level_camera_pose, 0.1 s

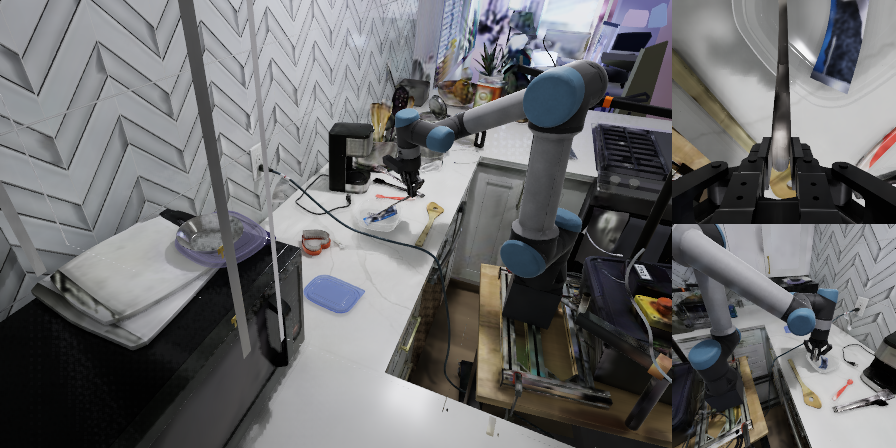R 271 745 1271, 17 98 8, -46 1 89, 13. Camera 875, 0 57 82, 100 0 0
R568686568517598508454501589013

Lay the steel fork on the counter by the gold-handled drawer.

R565685547510599505444502583000
